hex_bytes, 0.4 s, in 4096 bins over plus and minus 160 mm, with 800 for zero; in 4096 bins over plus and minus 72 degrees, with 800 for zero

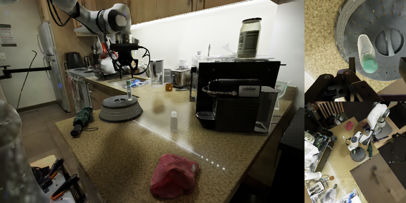R -149 155 848, -2 100 0, -100 -1 -7, 58. Camera 379, -1 34 94, 100 4 0

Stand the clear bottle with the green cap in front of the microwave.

8017FB7FD800800800572
